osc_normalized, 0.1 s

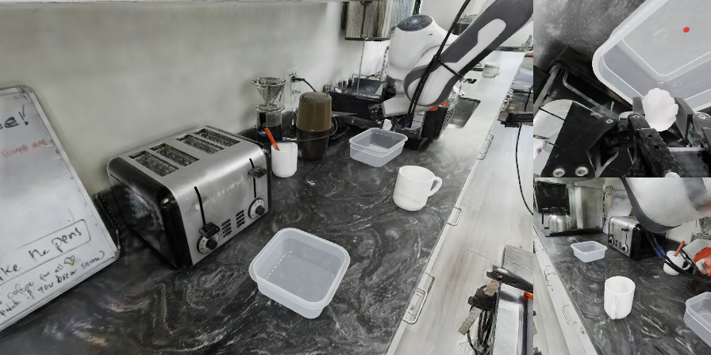R 575 -415 106, 16 -45 -88, 80 58 -14, 34. Camera 321 519 447, 55 -66 -52, -78 -63 -3

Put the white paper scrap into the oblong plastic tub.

[-0.001, -0.008, -0.065, -0.001, 0.043, 0.000, 1.00]
